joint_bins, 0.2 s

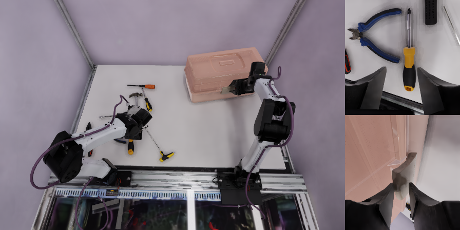R joints -9 107 82 -33 -11 74, 467 -306 135, 56 12 -82, -81 -15 -57, 26. L joints -40 75 43 -48 -30 -36, 203 234 74, 46 31 -83, 8 -95 -31, 57. Camera -205 -8 944, 52 2 -85, 3 -100 -1

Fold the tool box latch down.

126 122 119 131 127 127 71 128 128 128 128 128 128 159
